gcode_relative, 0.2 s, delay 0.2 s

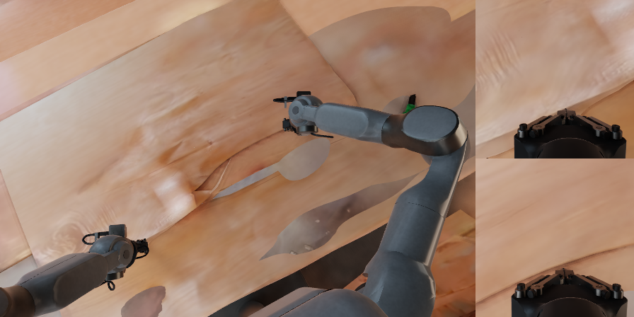R 526 -412 14, 22 -11 -97, -44 -90 0, 0. L 402 221 15, 21 -7 -98, -36 -93 -1, 0. Camera 167 -12 1210, 28 -14 -95, -45 -89 0

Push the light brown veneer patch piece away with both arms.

T1 G91 G1 X-0.5 Y0.2 Z7.6
T2 G91 G1 X-0.5 Y0.0 Z6.8 A0.0 B0.0 C0.0 S0.4
